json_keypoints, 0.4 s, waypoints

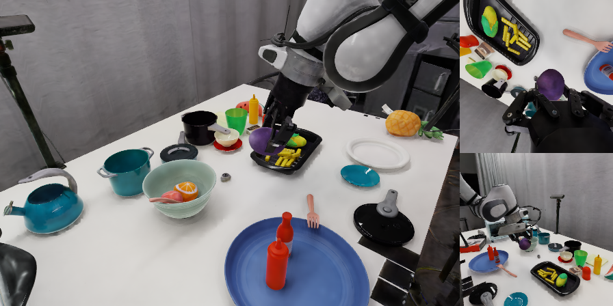R 629 99 152, 32 10 -94, -71 69 -17, 61. Camera 311 588 487, 56 -63 -53, -76 -65 -3
{"arm": {"points": [591.2, 86.5, 265.3, 658.1, 71.0, 158.9, 600.7, 126.5, 145.5]}}

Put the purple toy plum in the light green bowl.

{"arm": {"points": [686.4, 200.5, 243.4, 751.4, 204.4, 140.5, 719.2, 227.2, 129.2]}}
